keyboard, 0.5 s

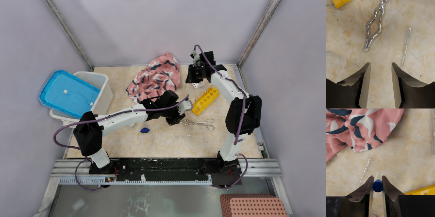R 127 693 572, -44 70 56, 90 31 32, 11. L 54 736 339, 66 74 16, 27 -2 -96, 32. Camera 859, -3 87 48, 100 3 0

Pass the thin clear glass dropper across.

R> d44 f9 w37 i7 e2 l8 x11 L> d30 f21 s40 e6 j10
